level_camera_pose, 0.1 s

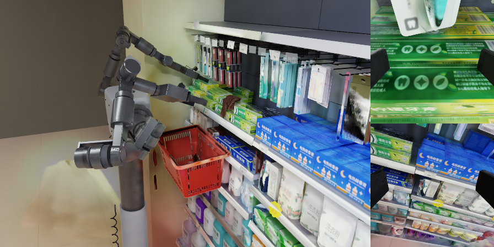R 49 371 1261, 87 37 33, 44 -27 -86, 94. L 124 473 2170, 84 44 32, 36 0 -93, 94. Camera 597, 0 34 94, 100 0 0
R512593565587537533544473414094 L531618792584544532536500407094

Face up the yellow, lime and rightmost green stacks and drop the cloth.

L528619790583546532536500407094
